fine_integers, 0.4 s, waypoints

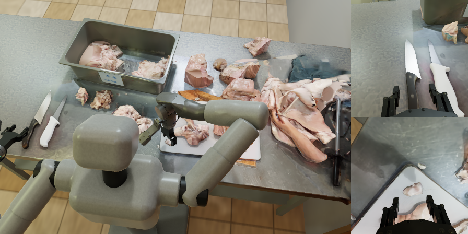R 298 -107 62, -2 0 -100, 72 70 -1, 51. L 249 551 95, 90 -6 -42, -6 -100 1, 54. Camera -246 -207 1218, 50 6 -87, 13 -99 0
29846,-10674,6203,-12204,-28778,130,5090,24942,55086,9494,26203,-714,16651,5437

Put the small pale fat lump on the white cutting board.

30241,-10348,11351,-12226,-28874,-128,5254,24947,55083,9501,26202,-735,16666,5520
